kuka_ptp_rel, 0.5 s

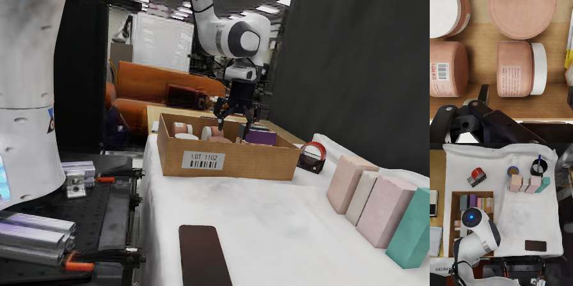R joints 37 23 -8 -124 4 145 116, 490 275 143, 0 -1 -100, 100 -1 0, 89. Camera 183 -450 347, 31 90 -31, 95 -27 19

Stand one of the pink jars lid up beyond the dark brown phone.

PTP_REL {A1 -0.75, A2 5.97, A3 0.92, A4 0.26, A5 1.48, A6 5.85, A7 -1.83}
GRIP(88.1)
